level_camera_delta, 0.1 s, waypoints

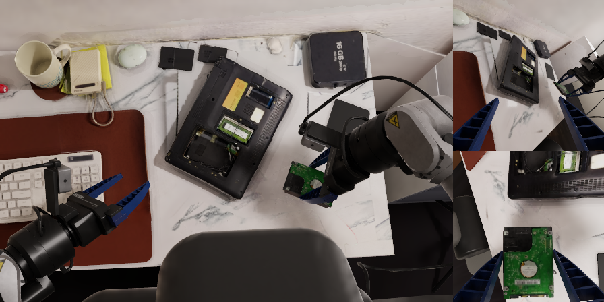R 167 1103 151, -52 83 -21, 32 41 86, 74. L -175 1015 133, 68 41 61, 66 -70 -26, 88. Camera 1188, 0 98 19, 100 0 0

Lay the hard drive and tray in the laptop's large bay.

R452451530453558534485 L612489518474514444501
